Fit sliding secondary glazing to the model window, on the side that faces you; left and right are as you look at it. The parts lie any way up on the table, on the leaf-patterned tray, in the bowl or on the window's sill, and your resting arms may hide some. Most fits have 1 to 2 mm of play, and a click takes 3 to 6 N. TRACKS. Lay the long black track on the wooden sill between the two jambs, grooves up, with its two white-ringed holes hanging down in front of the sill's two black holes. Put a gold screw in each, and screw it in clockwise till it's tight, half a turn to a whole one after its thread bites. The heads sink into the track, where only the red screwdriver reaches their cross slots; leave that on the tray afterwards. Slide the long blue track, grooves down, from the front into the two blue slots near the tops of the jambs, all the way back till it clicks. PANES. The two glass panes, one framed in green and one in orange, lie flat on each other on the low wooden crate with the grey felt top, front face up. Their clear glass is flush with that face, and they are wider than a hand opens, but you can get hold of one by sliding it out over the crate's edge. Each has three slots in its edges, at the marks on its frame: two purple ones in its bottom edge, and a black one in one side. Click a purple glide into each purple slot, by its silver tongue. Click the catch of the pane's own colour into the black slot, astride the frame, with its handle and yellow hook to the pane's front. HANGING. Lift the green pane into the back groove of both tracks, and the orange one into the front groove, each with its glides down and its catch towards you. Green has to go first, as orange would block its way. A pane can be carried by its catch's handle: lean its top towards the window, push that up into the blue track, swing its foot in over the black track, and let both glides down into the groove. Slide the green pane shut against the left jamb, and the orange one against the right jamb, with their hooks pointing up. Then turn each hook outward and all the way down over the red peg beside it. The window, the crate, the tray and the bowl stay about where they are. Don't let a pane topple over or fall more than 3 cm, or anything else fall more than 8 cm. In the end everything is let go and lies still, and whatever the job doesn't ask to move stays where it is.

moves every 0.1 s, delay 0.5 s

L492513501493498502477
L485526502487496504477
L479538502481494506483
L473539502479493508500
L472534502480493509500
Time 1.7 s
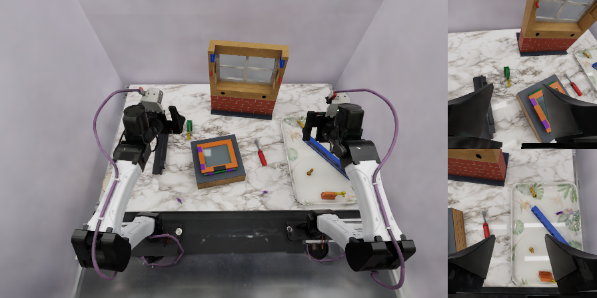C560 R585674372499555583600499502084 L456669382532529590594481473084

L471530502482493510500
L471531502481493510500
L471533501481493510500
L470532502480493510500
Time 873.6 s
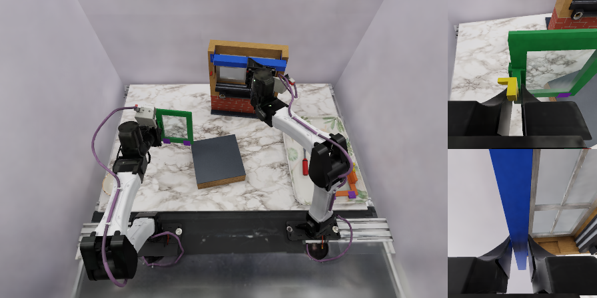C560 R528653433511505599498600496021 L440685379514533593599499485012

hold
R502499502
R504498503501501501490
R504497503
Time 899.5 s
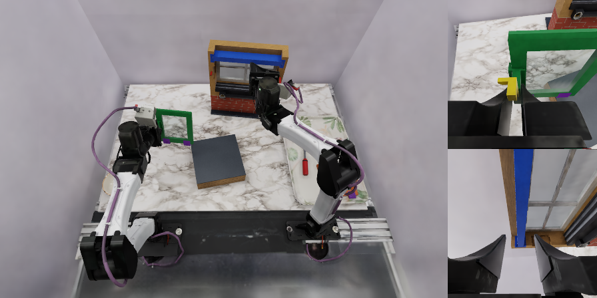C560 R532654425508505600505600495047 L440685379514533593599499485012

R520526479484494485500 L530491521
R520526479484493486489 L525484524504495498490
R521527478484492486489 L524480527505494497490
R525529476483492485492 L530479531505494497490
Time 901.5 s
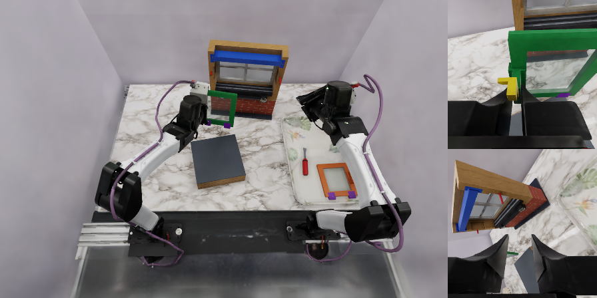C560 R574665393499549587557572460037 L482685404517536592598501481012

R518515480489490492500 L526492519501496498490
R519515478488488492500 L518496517501497499490
R520515476487486491500 L509497519501496499490
R523515476486486491500 L506496522501496499490
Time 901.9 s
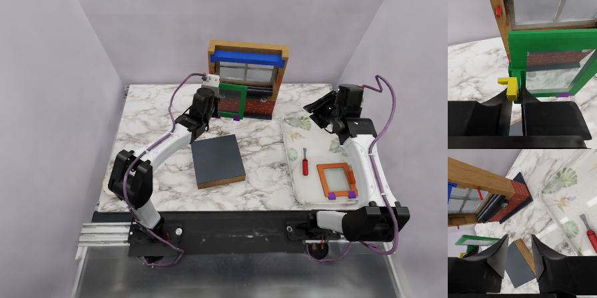C560 R581671388497559581565562457037 L492682411517534592598500482012

R527520474485487490500 L504496525502496499490
R526524473483485490500 L500497525502496499490
R524525474483485491500 L497497524502496499490
R526525473482485491500 L495496518502496500490
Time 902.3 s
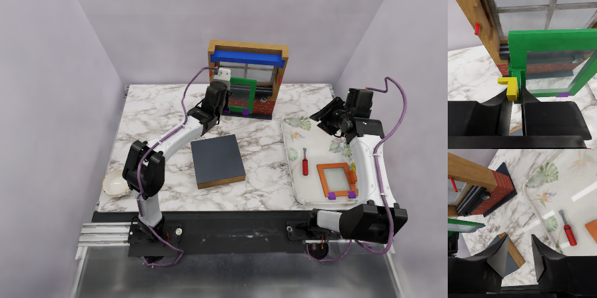C560 R589676381497567574573552456037 L501681417518533593598500481012

R527524473482485491500 L494495510502497500490
R525522474483485492500 L496493505
R527522473483485492500 L496492503
R528522472482485491500 L496492504
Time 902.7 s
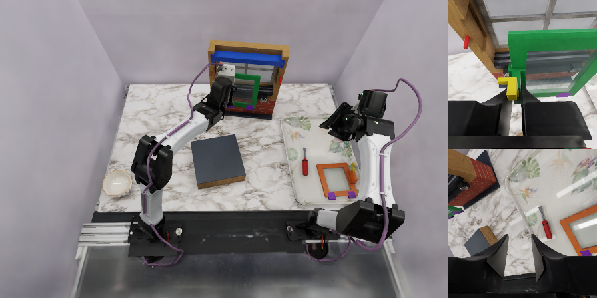C560 R599680374498575566581540457037 L505682424517531593598499482012

R527520474483486492500 L496492504
R530521473483486491500 L496492503
R532522471482486491500 L496493503
R530521472483487491500 L497496502
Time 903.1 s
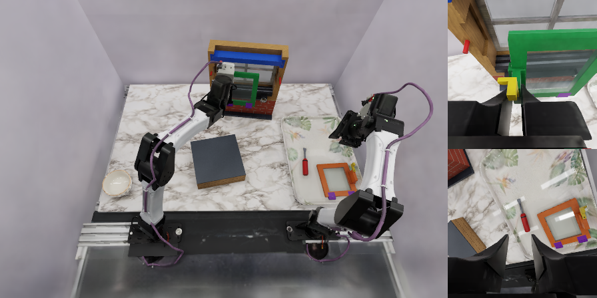C560 R608686367500583555589526461037 L504683427516532594599499483012

R530526472481487493500 L498497501
R529531473480486494500 L499498501
R526534474479487496500
R523541476478486499500
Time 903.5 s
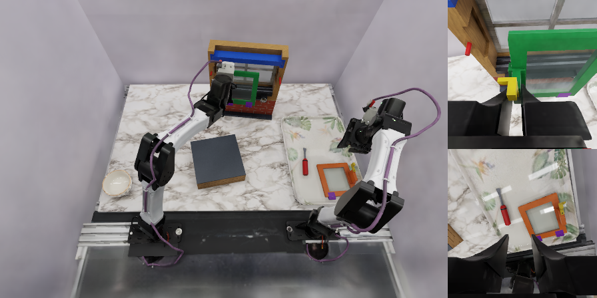C560 R617691360503589545594513469037 L504682427516531594599499484012

R521543479479486500500
R519543482480487501500
R514534486484490502500
R512528490487491502500
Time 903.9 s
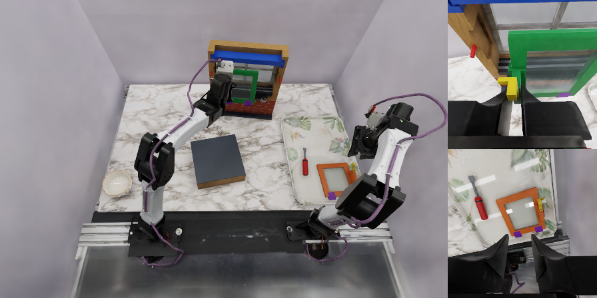C560 R627696354508594534597500478037 L503681428514530594599499485012

R510525491488493502500
R508525491489494503500
R506526490488495504500
R504523490489495504500
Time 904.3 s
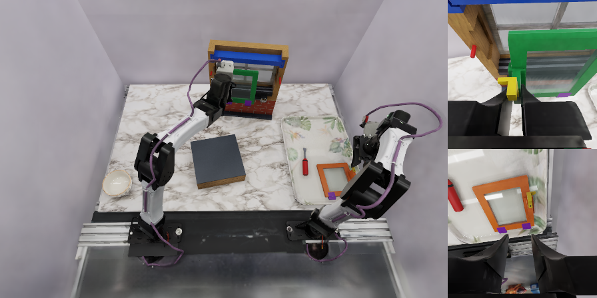C560 R633707350507598519599495489037 L503681428514530594599499485012

R503520491490496504500
R502518490491496504500
R501518490491497504500
R501518490491497504500
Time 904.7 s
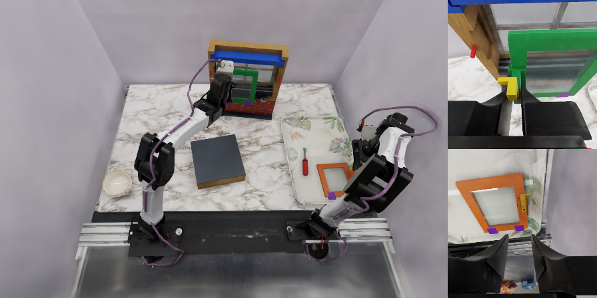C560 R637712349506599513600494496037 L503681428514530594599499485012

R500517490491498505500
R498515490492498505500
R497512490493499505500
R496510491493499504500
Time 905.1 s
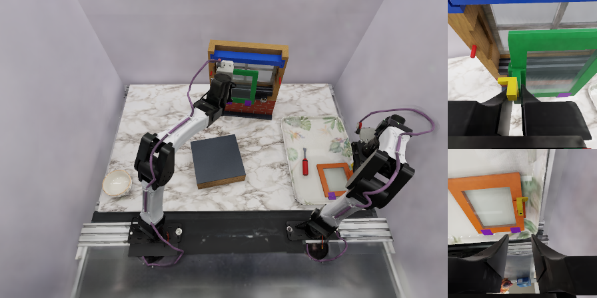C560 R638716349506599509600494500037 L503681428514530594599499485012

R496509491493500504500
R496509491493500504500
R495509491494500505500
R495508492494500504500
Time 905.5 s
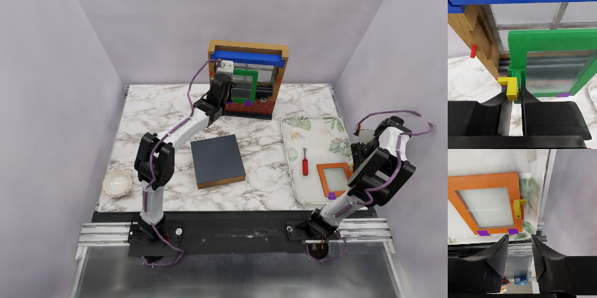C560 R640718348506600507600494502037 L503681428514530594599499485012

R495504492495500503500
R496501494497500502500
R497500496
R498500498
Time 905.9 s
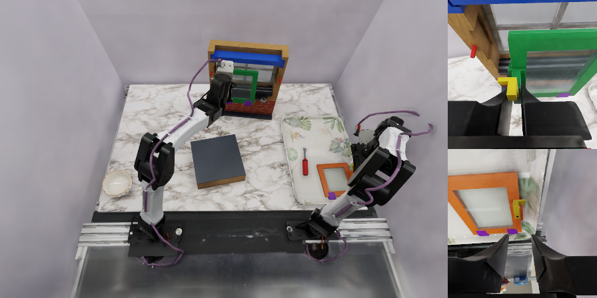C560 R640719348506600506600494503037 L503681428514530594599499485012

hold
hold
hold
L501500503
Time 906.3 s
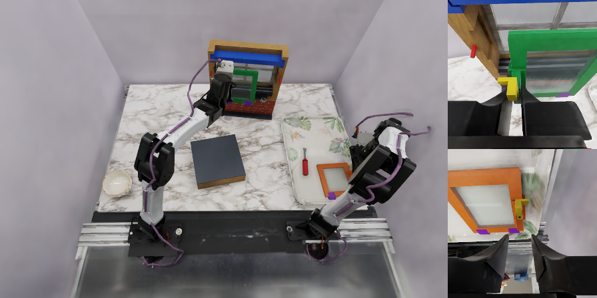C560 R639720347503600502600497503037 L503681428514530594599499485012

L501499506
L501499507
L501499508
L500500508
L501501507
L501502507
L500503507
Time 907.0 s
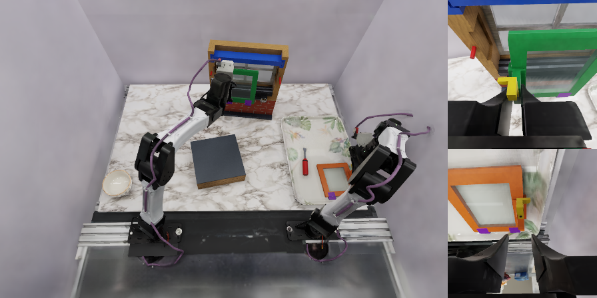C560 R639721346502600501600497503037 L503681428514529594599499485012

L500503505
L499504506
L499505506
L500505505
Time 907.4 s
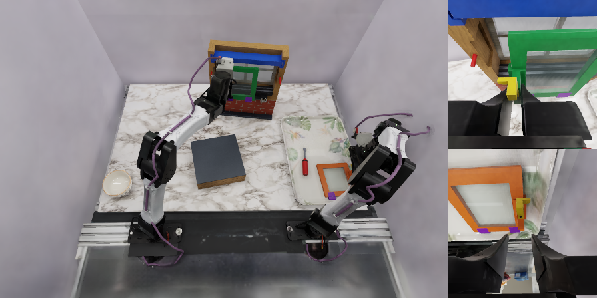C560 R639721346502600501600497503037 L504680431514528595599498486012

L500506505498501502490
L500506505498501502490
L500506504498501502490
L500504506
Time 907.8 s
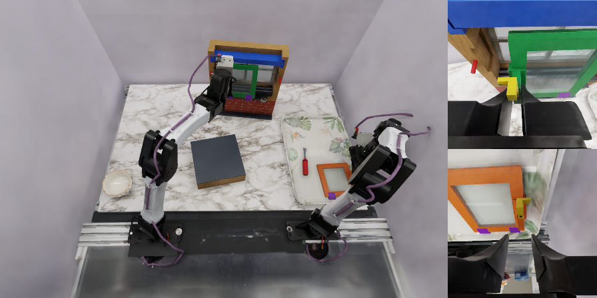C560 R639721346502600501600497503037 L504679434514527595599498486012

L500504507
L500503506
L500504506497501502490
L499506505497501502490
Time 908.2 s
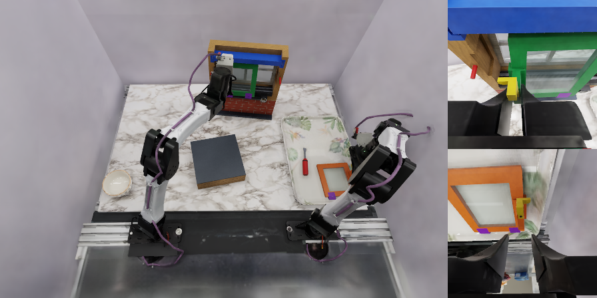C560 R639721346502600501600497503037 L504679436514527595599498486012

L500506504497501502490
L499507502497500502490
L500507499497500502490
L500506498497500502490
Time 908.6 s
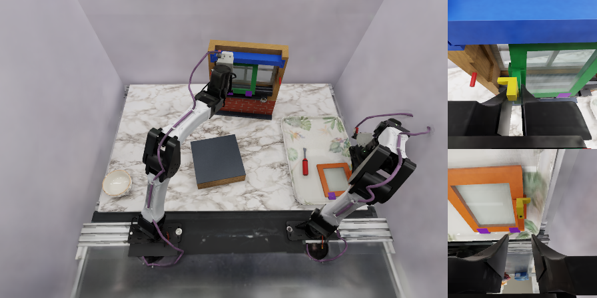C560 R639721346502600501600497503037 L504678439514526595599498486012

L500505498497501502490
L500505498497501501490
L500505498
L500504499
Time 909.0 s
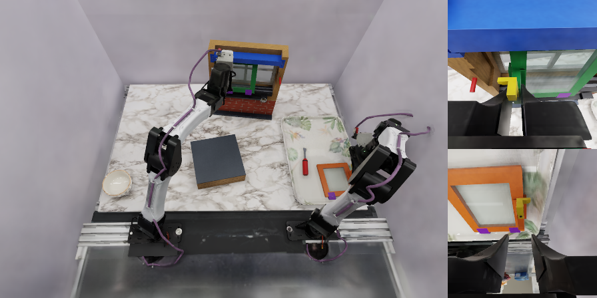C560 R639721346502600501600497503037 L504678440515526595599498485012

L500503499
hold
hold
hold
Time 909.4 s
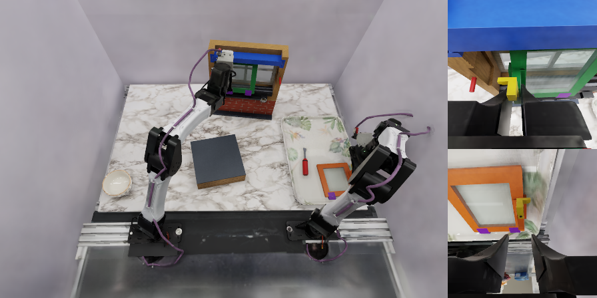C560 R639721346502600501600497503037 L504679440515527595599499485012

hold
L500497501
L501494501
L501492501
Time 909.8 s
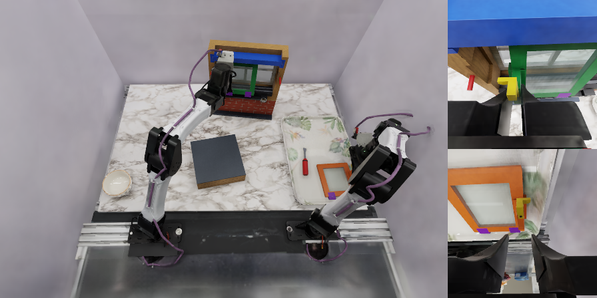C560 R639721346502600501600497503037 L504680440515529594599499485012

L501491500
L501492499
L501494498
L502495498
L502495498
L503495498
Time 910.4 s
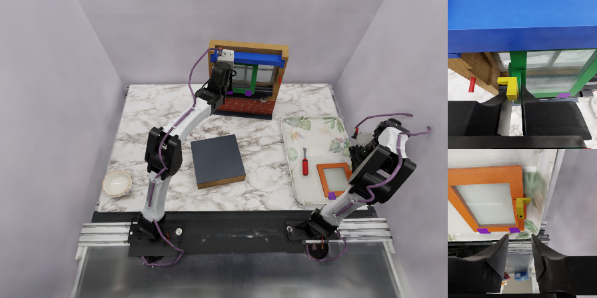C560 R639721346502600501600497503037 L504678440515529595599499485012

L503495498
L503497498
L503500498
L503502498
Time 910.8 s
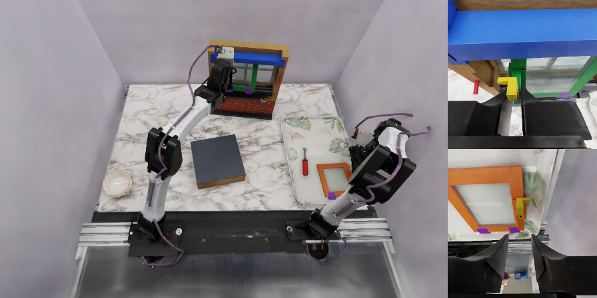C560 R639721346502600501600497503037 L504675440515528595599499485012

L503502498
L503502498
L503501498
L503501498
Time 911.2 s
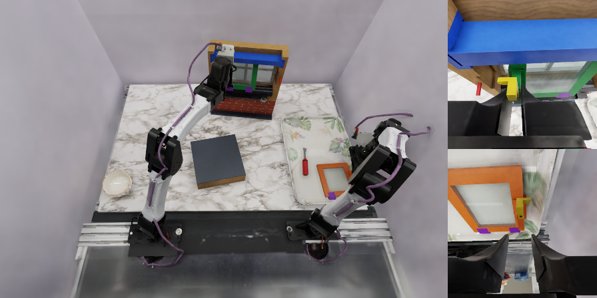C560 R639721346502600501600497503037 L504673440515528595599499485012

L503501499
L502500499
hold
L501499502504500499490
L501498504508500499490
L501498506511500498490
L500497507513500499490
L498489507516499498490
L498487508517500498490
L500500500500500500490
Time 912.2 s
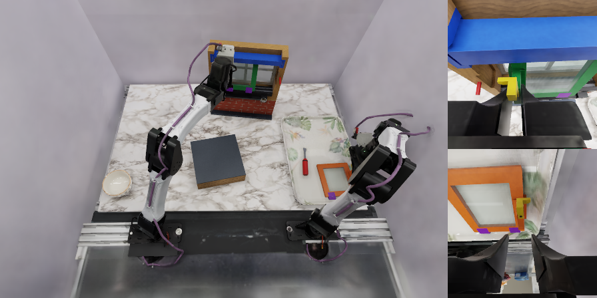C560 R639721346502600501600497503037 L504674440515528595599499485012

L500500500500500500490
hold
hold
hold
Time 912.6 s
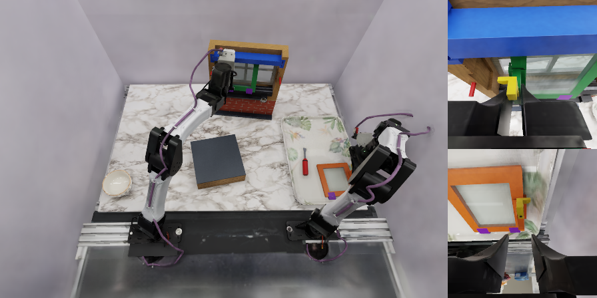C560 R639721346502600501600497503037 L505677441515521597599500485012

L499499500
L499496499
L499494499500499500490
L498492499
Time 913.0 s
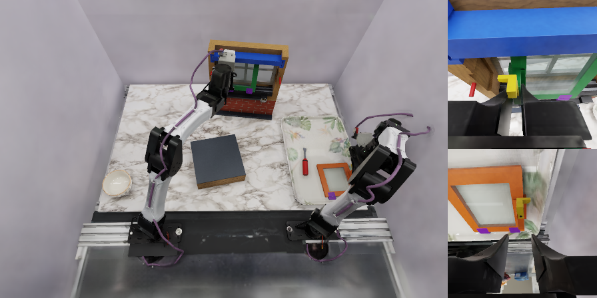C560 R639721346503600501600497503037 L505676441515520597599500485012

L498489498501498500490
L498487498
L498485498
L496483498501497500490
L496484498501497499490
L496487498501497499490
L496491499
L496492499
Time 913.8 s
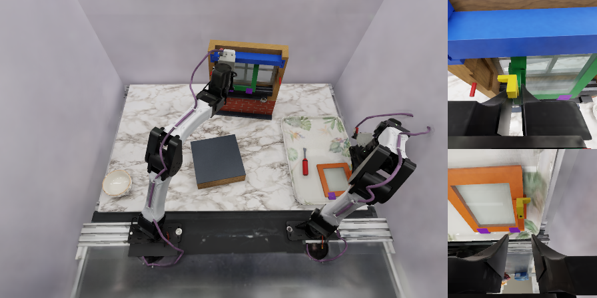C560 R639721346503600501600497503037 L505676441514521597599501485012

L497491499
L497491499
L497492499
L498493499
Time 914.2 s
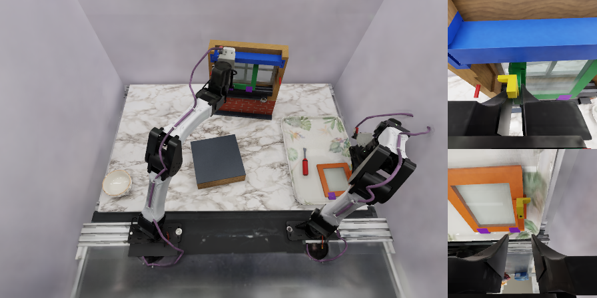C560 R639721346503600501600497503037 L504674441514521597599501486012

L499494499
L499494499
L500495499
L500496499
